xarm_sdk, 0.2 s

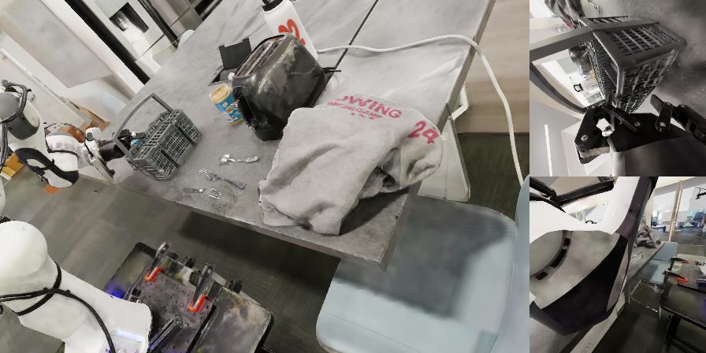R 500 400 81, 62 -67 -40, -3 49 -87, 88. Camera 133 -737 509, 39 70 -60, 48 -71 -52
arm.set_servo_cartesian([500.1, 400.4, 80.7, -114.7, 16.3, -144.7])
arm.set_gripper_position(847)

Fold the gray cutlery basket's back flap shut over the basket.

arm.set_servo_cartesian([504.3, 398.2, 75.1, -107.6, 11.8, -144.0])
arm.set_gripper_position(850)
